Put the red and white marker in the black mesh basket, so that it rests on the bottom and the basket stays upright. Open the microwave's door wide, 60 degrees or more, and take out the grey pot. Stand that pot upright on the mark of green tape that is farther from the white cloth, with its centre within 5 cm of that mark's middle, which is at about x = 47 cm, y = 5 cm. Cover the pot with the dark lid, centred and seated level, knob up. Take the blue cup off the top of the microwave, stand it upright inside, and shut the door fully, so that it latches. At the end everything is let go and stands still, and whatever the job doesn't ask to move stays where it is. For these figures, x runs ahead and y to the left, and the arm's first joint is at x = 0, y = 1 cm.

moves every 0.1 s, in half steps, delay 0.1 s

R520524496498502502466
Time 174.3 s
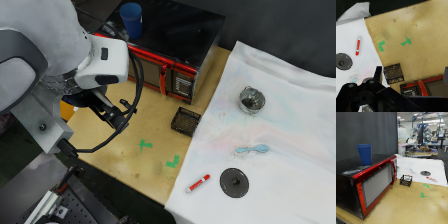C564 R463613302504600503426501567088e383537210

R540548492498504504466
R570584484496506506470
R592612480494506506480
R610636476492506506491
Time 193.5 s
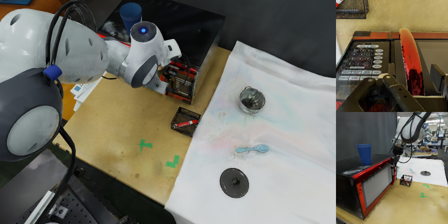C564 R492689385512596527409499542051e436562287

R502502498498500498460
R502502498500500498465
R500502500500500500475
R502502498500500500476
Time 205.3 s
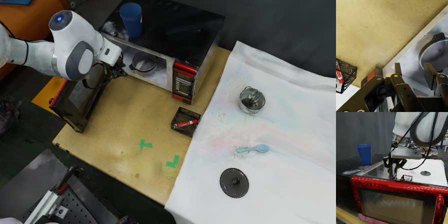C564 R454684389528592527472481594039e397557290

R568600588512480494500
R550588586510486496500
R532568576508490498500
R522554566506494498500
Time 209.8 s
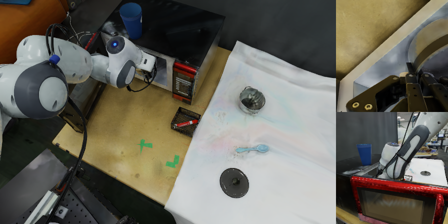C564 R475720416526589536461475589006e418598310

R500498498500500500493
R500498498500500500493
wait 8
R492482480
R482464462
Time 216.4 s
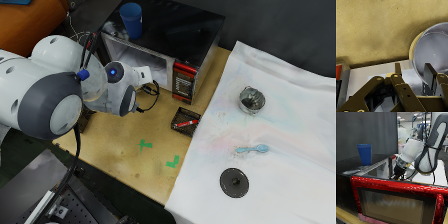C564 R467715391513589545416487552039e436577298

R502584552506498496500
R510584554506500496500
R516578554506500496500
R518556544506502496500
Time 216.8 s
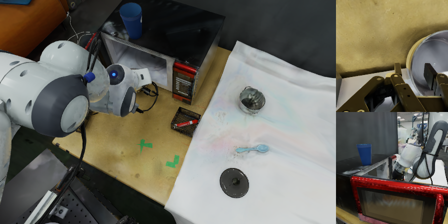C564 R465723394512589544415487551039e436583300

R518538536506502496500
R516524528506502496500
R512516524506502496500
R510514520504502496500
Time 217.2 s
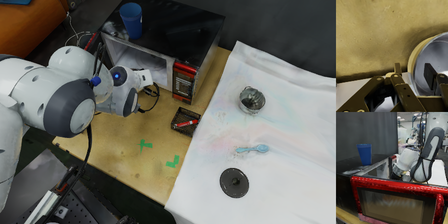C564 R466727397513588545415486551039e436589302

R510516518
R508516514
R504512510
R502508506
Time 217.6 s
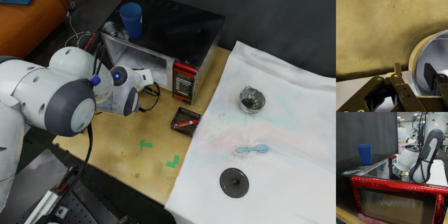C564 R467728398514588546415487551039e436591303

hold
hold
R502494498
R502494498
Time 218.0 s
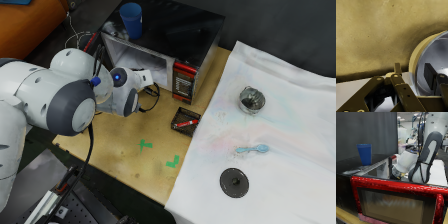C564 R467729399515587547415487551039e435593304

R500496496
R498496496
R498496496
R498496496
R498496496
R498496496
R498496496
R498496496
R498498496
R498498494
R498500494
R498500494
hold
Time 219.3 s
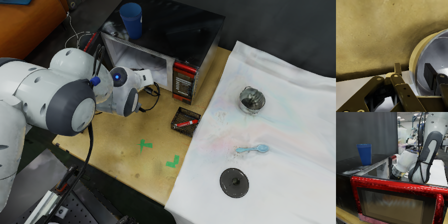C564 R468728399515587547415487551039e435592304

hold
hold
hold
hold
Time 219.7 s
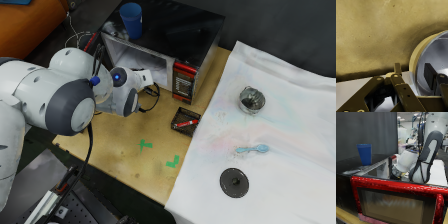C564 R468728399515587546415487551039e435592304

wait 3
R500500502500500500460
R500500502500500500460
R500500502500500500465
R500500502500500500475
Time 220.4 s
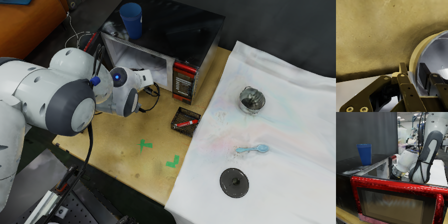C564 R467728399515587546415487551020e435592304

R500500502500500500485
R502500500500500500494
R502500500500500500494
R502500502500500500494
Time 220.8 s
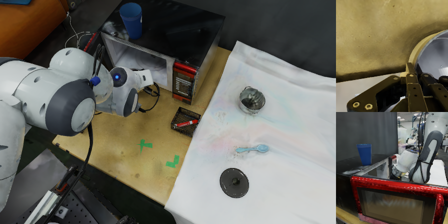C564 R467728399514587546415487551005e435591303

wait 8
R494482486
R486462470
R484452434496508506494
R484446402492516512494
R490456368486530520494
R494466346480538526494
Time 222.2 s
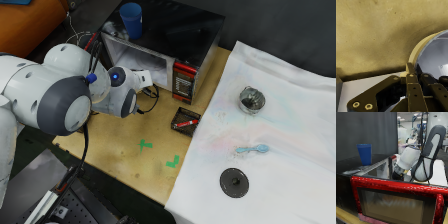C564 R467724392514589544417486555005e436585301

R498476334476544530494
R498478332474548532494
R498480334474548532494
R496480336476550532494
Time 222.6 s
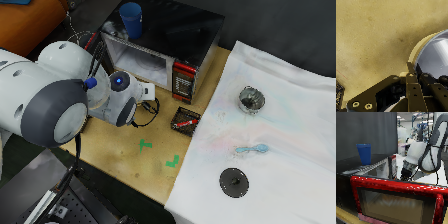C564 R468722371508595530432483572005e440574293

R496480340476550532494
R496480342476550532494
R498480346476550530494
R500480348476550530494
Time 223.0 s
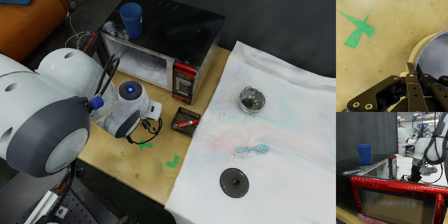C564 R469722348497599516454484587005e446565282

R502480352476550528494
R502482354476550528494
R502490372478546524494
R502498390480542520494
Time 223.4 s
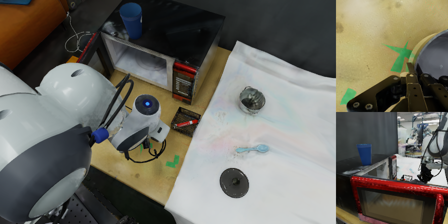C564 R470721326483598506476490597005e450560272

R500512426486530512494
R498524456492522506494
R498520478494514502494
R500518492496512500494
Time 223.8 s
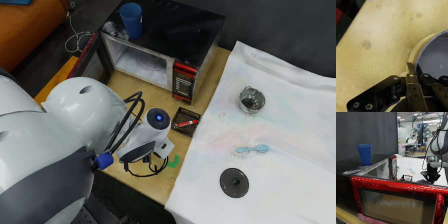C564 R470722314476597502489495599005e453559268

R504514498498510498494
R506510498498508498494
R508510500498508498494
R508510500498508498494
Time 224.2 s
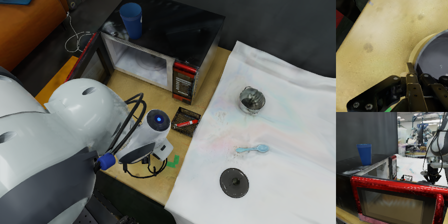C564 R469723313475597502490496599005e453559268

R508510500498506498494
R508508500
R508506504
R508504506
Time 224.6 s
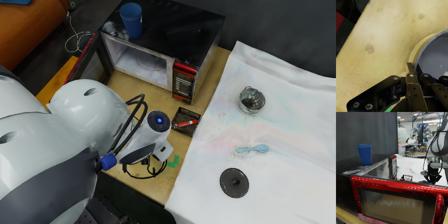C564 R469723312475597501493497600005e454559268

R504504506
R502502504
hold
hold
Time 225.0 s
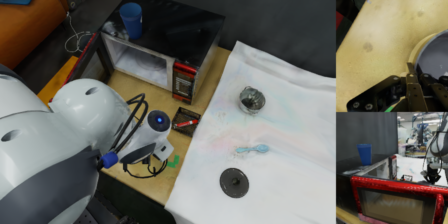C564 R470724313476597502494497600005e454560269

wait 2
R500518498
R500536500
R500546500
R500550502
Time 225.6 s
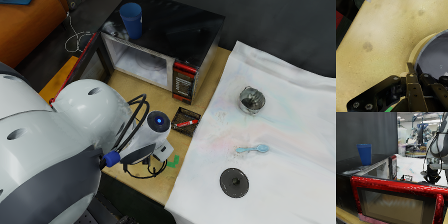C564 R470726313476597502494497600005e454561269

R502546502
R502538502
R502524502
R502514502
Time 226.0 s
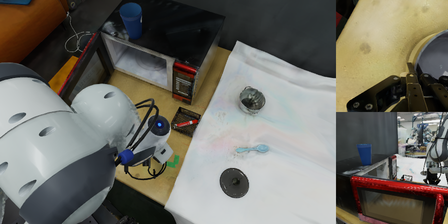C564 R470732313476597502495497600005e457566272

R502506502
hold
hold
R500502498500496498534
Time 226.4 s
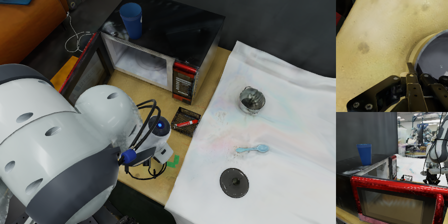C564 R470733313476597502495497600005e458567272

R500502498500496498534
R500502498500498500532
R500502498500498500522
R500500498500498500512
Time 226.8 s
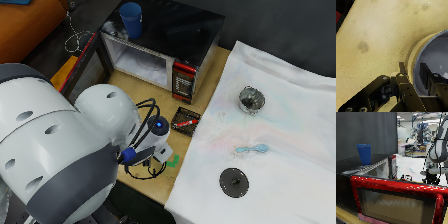C564 R470733313476597501494497600032e458568273

hold
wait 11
R506470500500500506500
R510440498500500510500
R538404490500502516520
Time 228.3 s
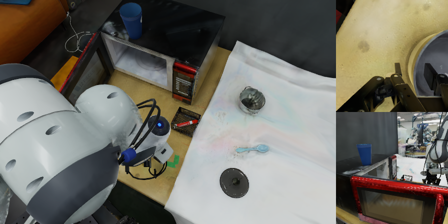C564 R470733313476597501493497600039e458567272

R564374482498504518520
R608392468498508508516
R640420458498510498507
R654456448498512490500
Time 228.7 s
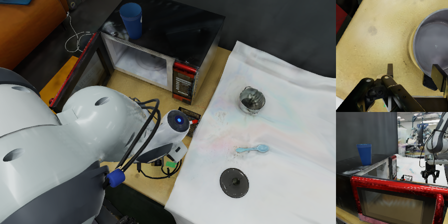C564 R483720311472596501495497600060e457561265

R658480446496512488500
R660490448496512488500
R662496452496512490500
R666500456496512490500
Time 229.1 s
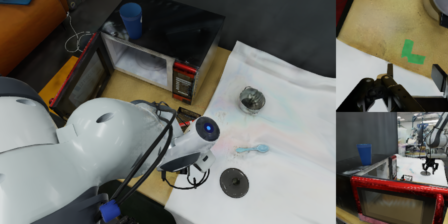C564 R508714302482598502502498600060e459560260

R670504456496512488500
R672506458498510488500
R672508458498510488500
R662510460498510490500
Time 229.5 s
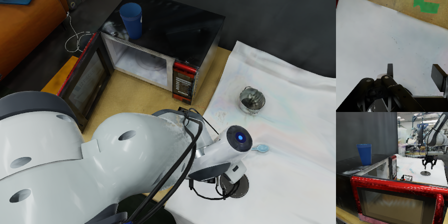C564 R535712294491600502508499600060e464565259

R654510464498510490500
R626512474498508494500
R602512482498506496500
R584512486498506498500
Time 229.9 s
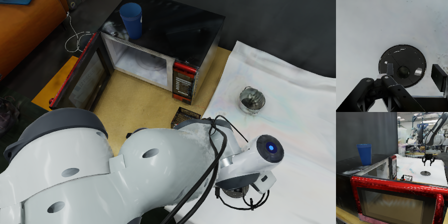C564 R557711288499600501514499599060e470573257

R576512488498506498500
R552510492
R530510496
R510510500
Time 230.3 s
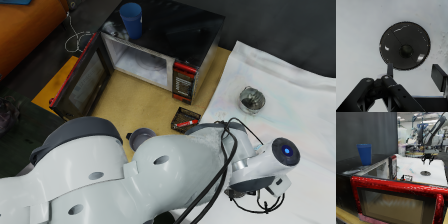C564 R567712285502600500516500599060e473579257

R502510502
R498508502
R498506502
R498504502
